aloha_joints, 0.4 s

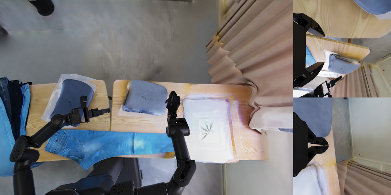R joints -27 -87 49 -87 -101 10 -16, 515 -631 69, 74 -26 -62, -34 -94 -1, 0. L joints -71 20 -82 -78 156 31 41, 460 -145 75, 3 -70 -72, 3 -72 70, 94. Camera 385 -412 1196, 12 -2 -99, -17 -99 0
[-1.246, 0.355, -1.431, -1.358, 2.716, 0.541, 0.709, 0.99, -0.478, -1.511, 0.857, -1.526, -1.755, 0.181, -0.283, 0.00]

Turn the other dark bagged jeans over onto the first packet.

[-1.248, 0.319, -1.436, -1.315, 2.711, 0.554, 0.693, 1.00, -0.478, -1.511, 0.857, -1.526, -1.755, 0.181, -0.283, 0.00]
